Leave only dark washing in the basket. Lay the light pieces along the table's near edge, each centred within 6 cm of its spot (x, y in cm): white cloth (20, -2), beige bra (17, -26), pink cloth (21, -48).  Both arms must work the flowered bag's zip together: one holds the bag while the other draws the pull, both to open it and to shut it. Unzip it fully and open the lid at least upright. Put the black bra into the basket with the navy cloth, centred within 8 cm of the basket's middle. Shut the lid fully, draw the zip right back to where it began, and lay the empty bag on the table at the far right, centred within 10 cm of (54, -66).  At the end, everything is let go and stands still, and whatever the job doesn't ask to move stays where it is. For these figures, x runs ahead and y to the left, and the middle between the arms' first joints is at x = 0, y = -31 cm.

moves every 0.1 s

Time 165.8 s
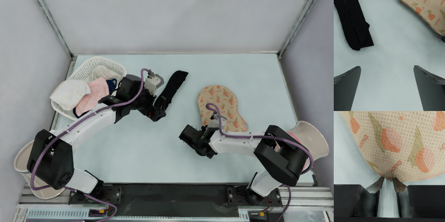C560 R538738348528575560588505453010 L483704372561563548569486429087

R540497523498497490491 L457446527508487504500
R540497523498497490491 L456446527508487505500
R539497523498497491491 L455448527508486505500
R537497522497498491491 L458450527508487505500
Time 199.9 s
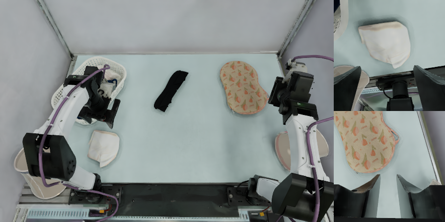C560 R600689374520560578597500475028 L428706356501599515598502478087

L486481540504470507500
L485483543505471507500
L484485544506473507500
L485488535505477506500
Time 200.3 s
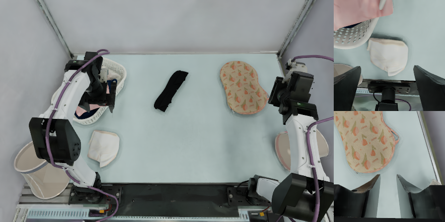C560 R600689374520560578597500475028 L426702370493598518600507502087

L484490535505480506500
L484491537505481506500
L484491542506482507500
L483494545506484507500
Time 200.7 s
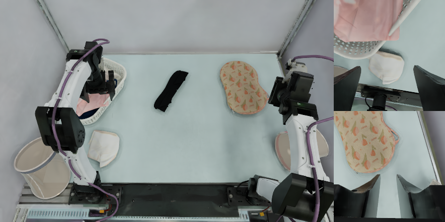C560 R600689374520560578597500475028 L424701382487597522598510517087

L482497544505486507500
L482497541504487507500
L484497530503490506500
L485497524503491506500
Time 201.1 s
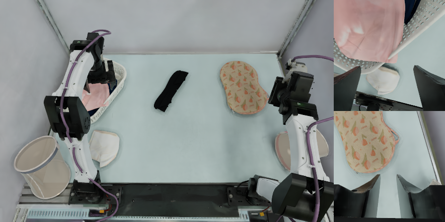C560 R600689374520560578597500475028 L422702394482595523596512525087

L486496519503492506500
L486494520503493505500
L486496519503493505500
L486498515502494505500
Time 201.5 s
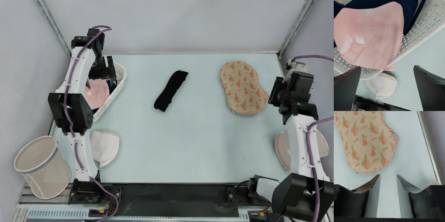C560 R600689374520560578597500475028 L421701400479595525595513529087

L487498511501494505500
L487497510501495505500
L488496511502495504500
L488496510502495504500
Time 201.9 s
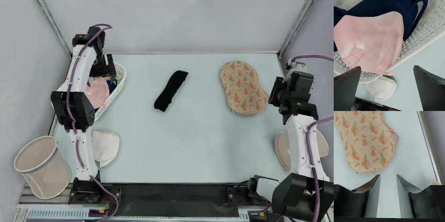C560 R600689374520560578597500475028 L420702403478594525594514530087

L488496509502495504500
L488496507502495504500
L489497504501495504500
L489497502501496504500
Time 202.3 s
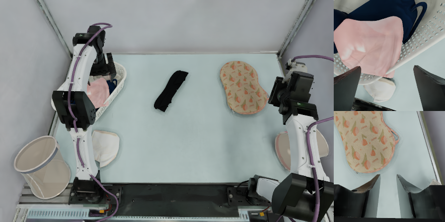C560 R600689374520560578597500475028 L420702405477594525594514531087

L489496502501496504500
L489496503501496503500
L489496503501496503500
L491497502501497503500
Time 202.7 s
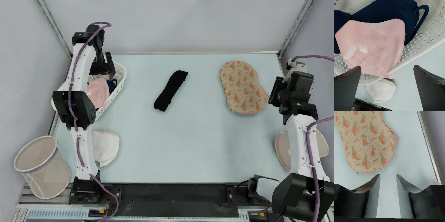C560 R600689374520560578597500475028 L418701405475593526593516533087

L493499500501498502500
L497500499
hold
hold
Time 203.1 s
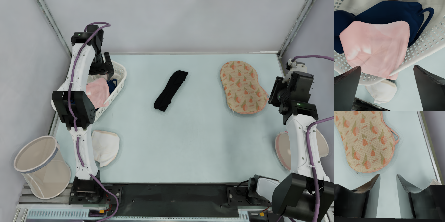C560 R600689374520560578597500475028 L417701405473593525592517535087

hold
L501498501
L501496502
L501495502
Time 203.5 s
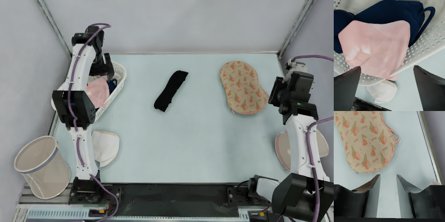C560 R600689374520560578597500475028 L417702405473593524592518534087

L501495501
L501495500
L501495500
L501495499
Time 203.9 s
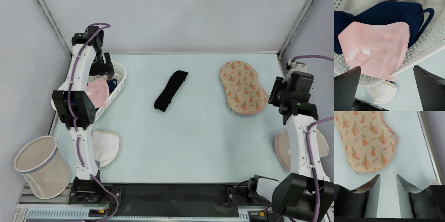C560 R600689374520560578597500475028 L417702406473593525592517535087

L501495499
L501496499
L501498499
hold
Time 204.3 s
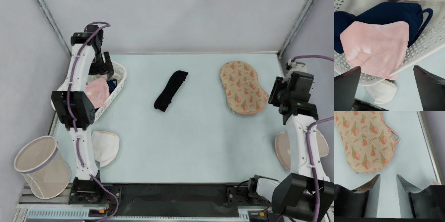C560 R600689374520560578597500475028 L417701405473593526592517535087

hold
L501502500
L501502500
L501507503497504506493
L502512506496508511493
L502517508494512517494
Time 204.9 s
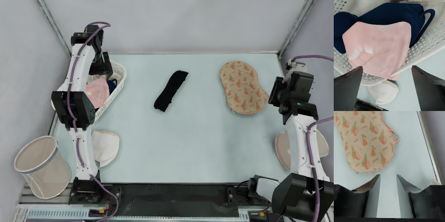C560 R600689374520560578597500475028 L416700405470592526592520533080

L502522511493514520500
L502527513492515521500
L500531512491514520500
L497530511491511518500
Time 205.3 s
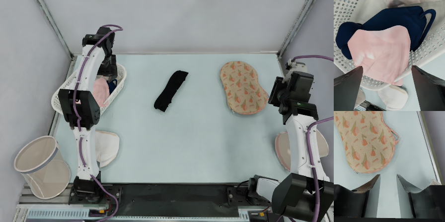C560 R600689374520560578597500475028 L418703408460587528591535521080

L495524509493508514500
L496521509494507513500
L498520508494508513500
L499522508494509514500
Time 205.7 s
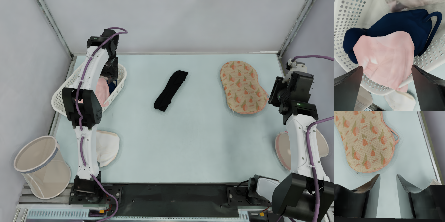C560 R600689374520560578597500475028 L417705409454584529589544515080

L501526508493509514500
L501524507493507511500
L500519506495505509500
L499516505496503507500
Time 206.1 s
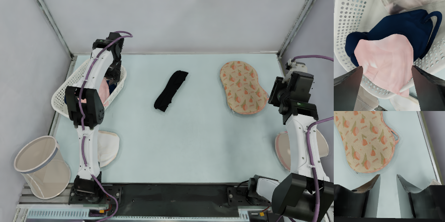C560 R600689374520560578597500475028 L418708410450582529586550509080

L498515504496502506500
L499514503496502505500
L500514503496502504500
L501514502496502503500
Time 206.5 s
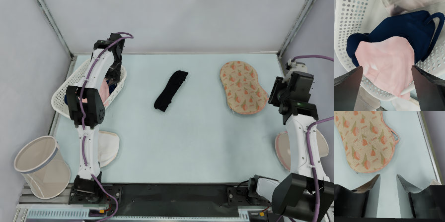C560 R600689374520560578597500475028 L417709411448581529585552508080

L501510502497501502500
L501503501
L500498501
L499495501
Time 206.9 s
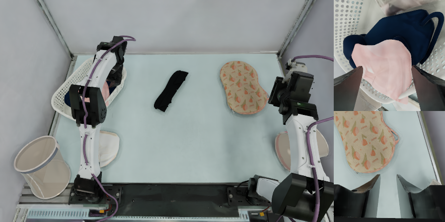C560 R600689374520560578597500475028 L418713411447581526584554504080

L500494501
L500495500
L500496500
L500498498
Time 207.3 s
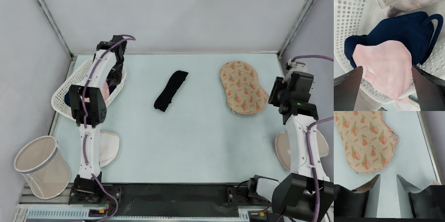C560 R600689374520560578597500475028 L418712411447580527584554505080

L500498498
L500499498
L500498498
L500498499
hold
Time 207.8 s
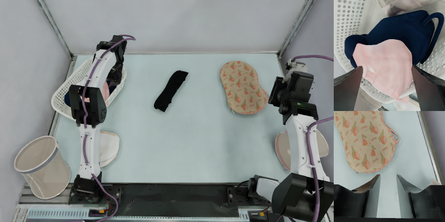C560 R600689374520560578597500475028 L418712411447580527584554505080

hold
hold
hold
L499501502500503497506
L498504502499506493506
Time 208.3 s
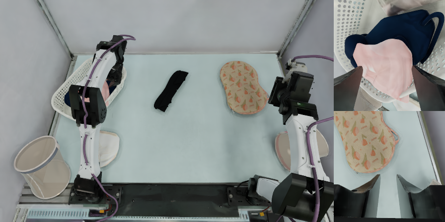C560 R600689374520560578597500475028 L418712411447580526584554505081

L498507503498509490500
L499508503499509489500
L497506504500508488500
L496504505501508489500
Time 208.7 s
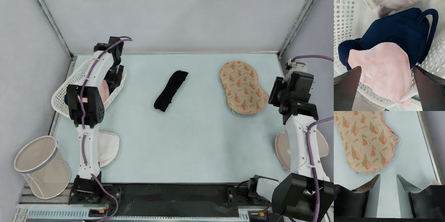C560 R600689374520560578597500475028 L417715411455585527588547496085

L498504506501508489500
L498505505500508490500
L498506505501506492500
L498507504501504493500
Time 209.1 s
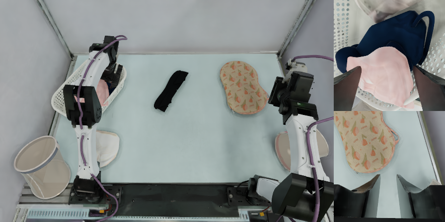C560 R600689374520560578597500475028 L417716412462588528590542491085

L498509504501503495500
L497509504501502496500
L496511504501501496500
L496513505501501496500
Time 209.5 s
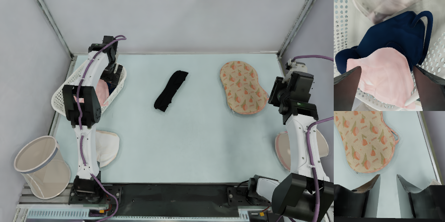C560 R600689374520560578597500475028 L417717413464589529591540489085

L500500500500500500500
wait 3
L497503501
L497506502500500499500
L496508503
L496511503
L495513504
L494516505501500498500
L493518506
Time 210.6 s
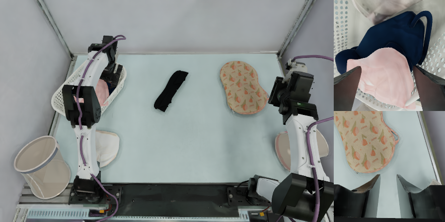C560 R600689374520560578597500475028 L417717413465589529591540488085

L493521506
L500500500500500500500
hold
hold
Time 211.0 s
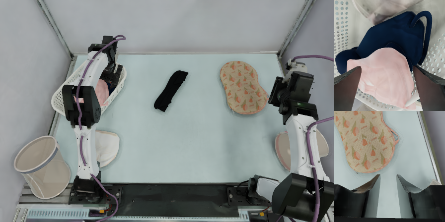C560 R600689374520560578597500475028 L417716413465589530591540488085

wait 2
L500505499499500499500
L501508498498500499500
L501510497497500499500
L502513495496500498500
L503516494495500498500
L503518493494500497500
L503518493494500497500
L503518493494500497500
L503518494495500498500
L503517494495500498500
